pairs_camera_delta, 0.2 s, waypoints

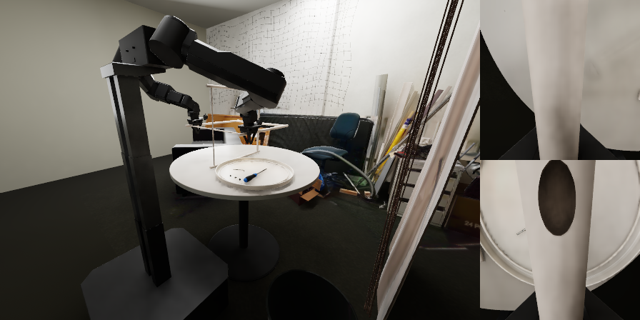R 50 -98 994, 5 93 36, 74 21 -64, 20. L -303 -198 1291, 5 92 38, 74 22 -63, 17. Camera 409, 0 -95 -31

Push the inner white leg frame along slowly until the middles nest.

R: position x=+3 y=-4 z=+0 rotation rx=+0.6 ry=-0.1 rz=-0.6 grip=-1 | L: position x=+2 y=+3 z=-1 rotation rx=-0.6 ry=+0.0 rz=+0.2 grip=-1
